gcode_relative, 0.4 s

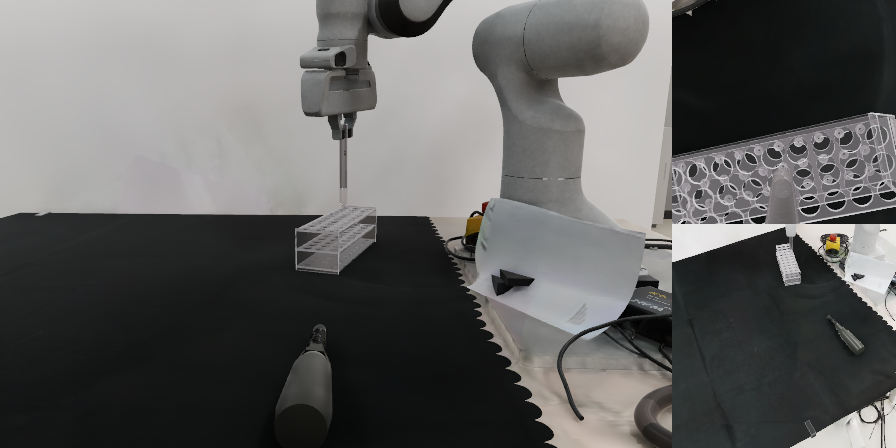R 302 -168 238, 0 -8 -100, 48 87 -7, 15. Camera 255 797 272, 6 -98 -21, -100 -6 0

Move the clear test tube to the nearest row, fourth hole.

G91 G1 X-1.1 Y3.9 Z-10.1 A0.7 B0.1 C0.0 S8.4
